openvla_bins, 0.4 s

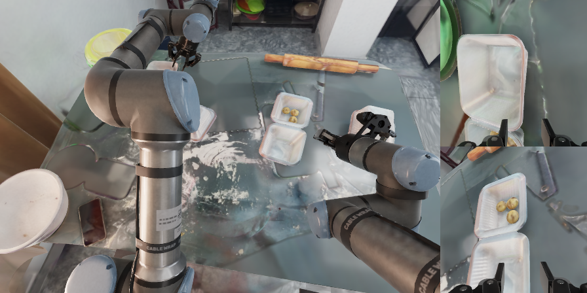R 320 -23 721, -15 -21 97, 85 47 24, 41. L -176 -341 977, -45 46 77, 89 31 33, 39. Camera 781, -6 -50 -86

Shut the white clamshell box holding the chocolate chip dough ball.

125 133 138 138 134 132 117 124 122 144 132 131 130 115
